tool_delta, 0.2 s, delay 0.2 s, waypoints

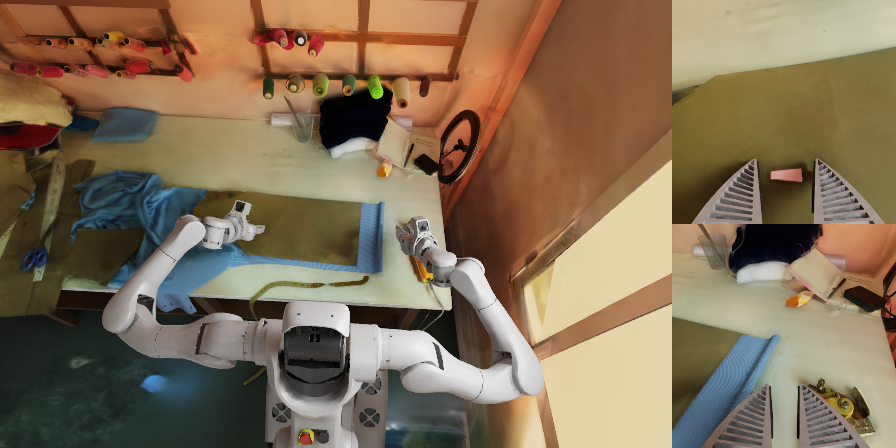R 242 1115 665, -16 63 76, 98 0 21, 27. L -304 1180 714, 14 82 56, 95 5 -32, 55. Camera 1220, 0 85 52, 100 0 0

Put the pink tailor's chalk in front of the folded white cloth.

R500501500500500500501 L497499503500500500501
